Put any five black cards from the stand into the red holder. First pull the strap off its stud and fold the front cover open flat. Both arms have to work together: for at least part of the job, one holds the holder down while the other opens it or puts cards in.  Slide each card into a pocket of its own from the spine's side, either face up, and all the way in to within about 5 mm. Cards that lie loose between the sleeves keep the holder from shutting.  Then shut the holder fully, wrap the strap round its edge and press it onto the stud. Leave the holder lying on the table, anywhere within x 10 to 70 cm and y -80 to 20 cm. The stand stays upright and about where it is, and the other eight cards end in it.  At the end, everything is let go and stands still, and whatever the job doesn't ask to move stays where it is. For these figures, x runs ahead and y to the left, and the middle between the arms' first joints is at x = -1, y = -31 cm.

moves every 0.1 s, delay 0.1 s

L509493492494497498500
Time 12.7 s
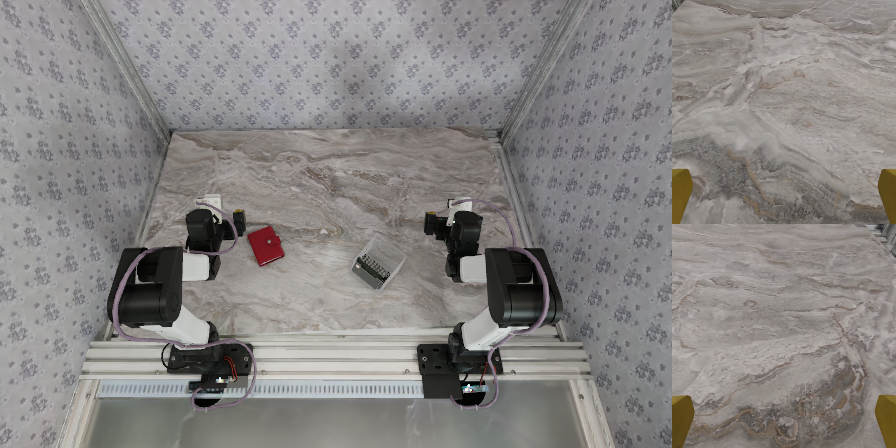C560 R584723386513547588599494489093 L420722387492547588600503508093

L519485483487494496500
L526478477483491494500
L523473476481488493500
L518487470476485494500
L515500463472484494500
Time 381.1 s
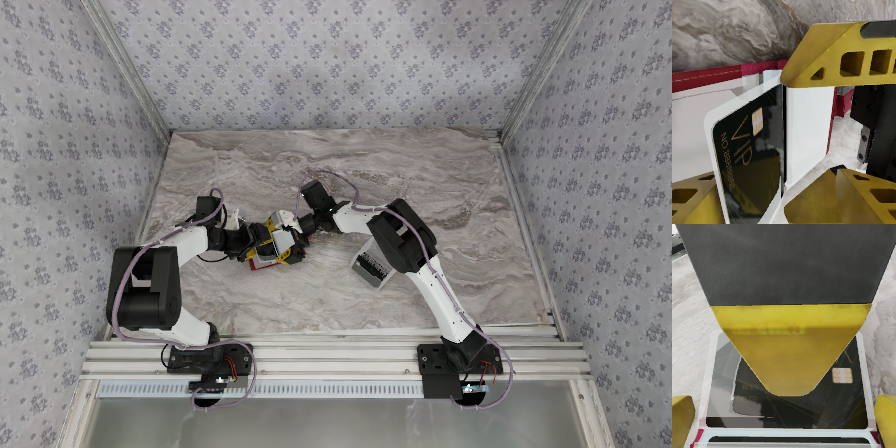C560 R457729364413534465462500593092 L455727364565572527567430526050

R505501506 L498502497498499502500
R505501506 L498502497498499502500
R506499505 L498502497498499502500
R508497506 L498502497498499502500
R518490509 L498502497
R526483511 L498502498
R534475513 L498501498
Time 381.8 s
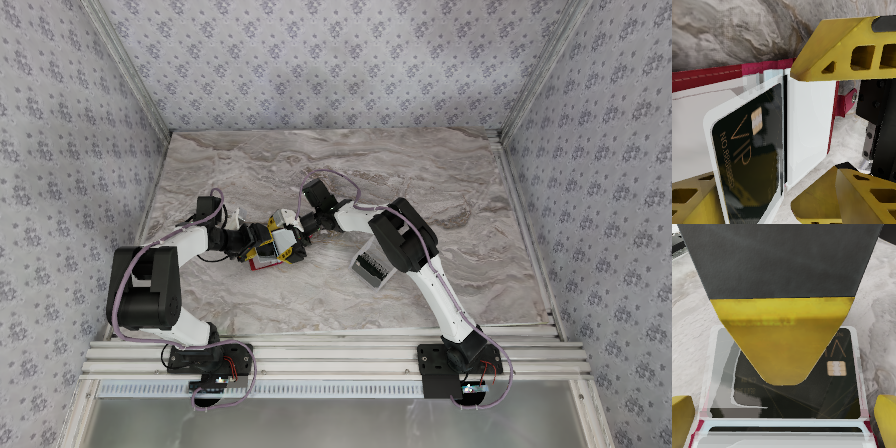C560 R460727366413534466463500593092 L455727364564572526567431526050

R538474512
R539476509
R527486502497498499500
R523486491499496494500
R522483483502494490500
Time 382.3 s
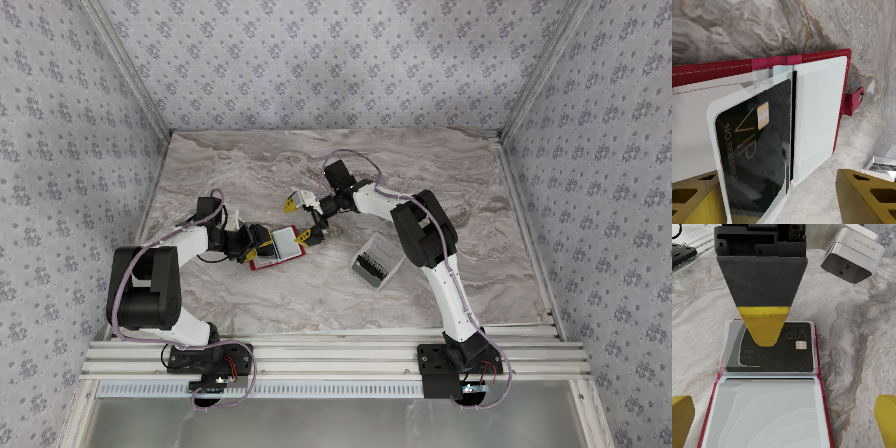C560 R472718373412534468465497594092 L454728363563573525568432528050

R526483479506492484500 L509493506
R531486478510492480500 L517487510500501499500
R539496475511491476500 L526483515
R546506471509491473500 L528480521
R551512469509491471500 L529484521
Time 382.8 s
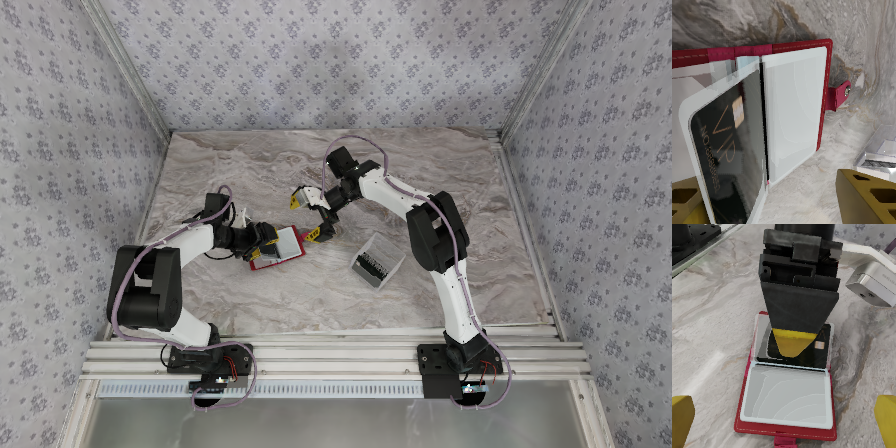C560 R480708368422553467455489589092 L462724364564573523568432526050

R553512468510491471500 L529489521
R542512474506494477500 L519493519
R545516473505494477500 L517498521503497500500
R548522471505494475500 L517500523504498500500
R542523473502495478500 L515500522505498500500
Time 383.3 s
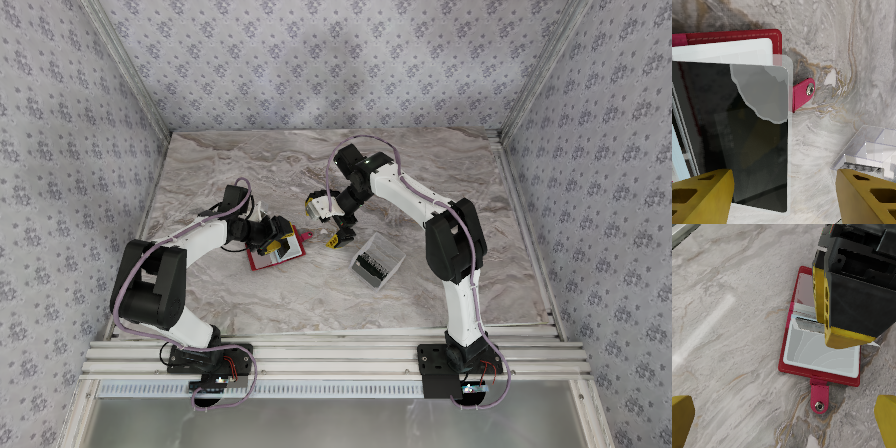C560 R492705362436571472447485584092 L470723366564574521569433529050

R543520473504494477500 L497497515505499499500
R544519472505493477500 L477495507506498499500
R540520473503494478500 L475495505505499499500
R542520472504493477500 L471500495505501499500
R542521474505493476500 L473504487504504498500
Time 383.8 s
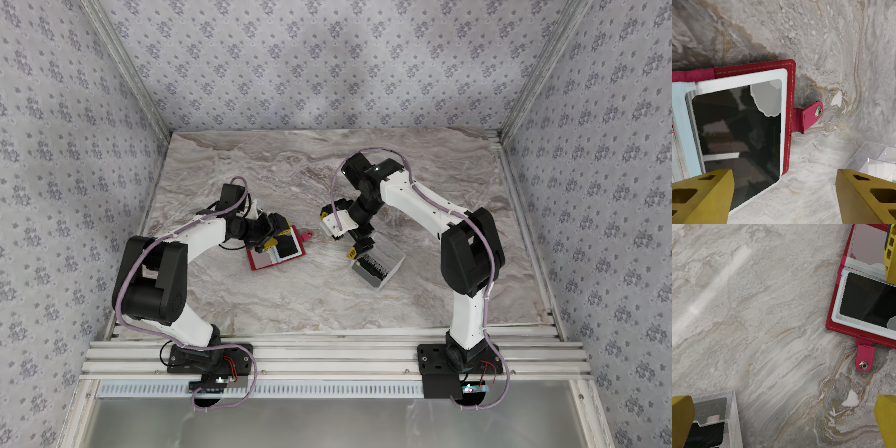C560 R504707356452585478440486579092 L466724369562575525568434531050

R539521475503494478500 L476506486503504498500
R539521476504494477500 L487502490503505498500
R538521479504494477500 L499497495504506498500
R537522479504494477500 L503495497504505498500
R532522481503495480500 L502495498503504498500
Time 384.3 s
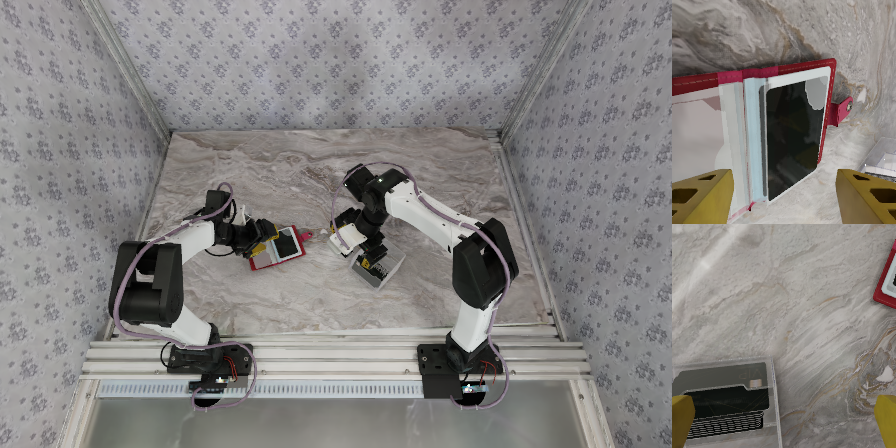C560 R512710350469594486433489574092 L458726366562575524569434530050

R529522484501497483500 L502496498503503498500
R526522486500498485500 L502495498503503498500
R523520489500498487500 L501496499502502498500
R520519490501497488500 L500497499
R518518490501497489500
